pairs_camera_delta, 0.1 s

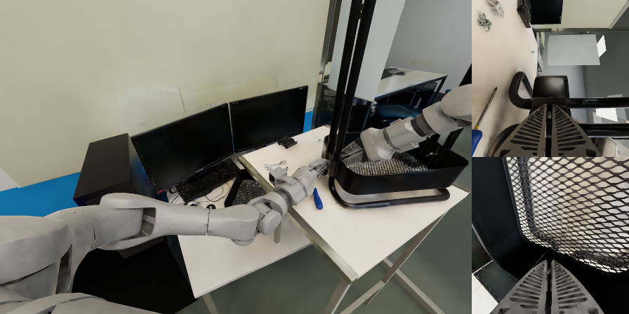R 365 17 681, -41 38 83, 6 92 -39, 7. L 321 22 687, 76 -41 51, -7 -83 -56, 8. Base. Head 13 36. Camera 547, -9 -81 -58

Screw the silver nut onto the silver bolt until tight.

R: position x=-4 y=-4 z=+1 rotation rx=-5.5 ry=+0.5 rz=+0.1 grip=-5 | L: position x=+0 y=+0 z=+0 grip=-1 | base forward=+0 left=+0 turn_left=+0.0 | head pan=+0.1 tilt=+0.1
